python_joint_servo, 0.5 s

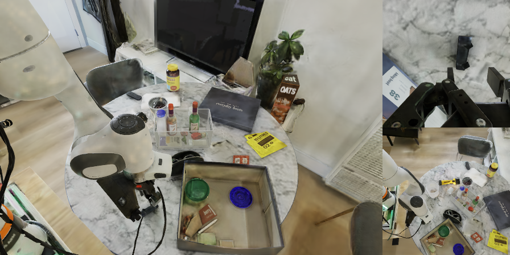R joints -20 8 -5 -162 12 172 -30, 316 -173 94, 1 0 -100, 13 99 0, 48. Camera 133 -465 742, 59 41 -70, 59 -81 3
arm.servo_j([-0.355, 0.141, -0.094, -2.830, 0.201, 2.999, -0.528])
arm.gripper.move(0.048)

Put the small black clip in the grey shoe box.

arm.servo_j([-0.414, 0.230, -0.022, -2.809, 0.277, 3.063, -0.577])
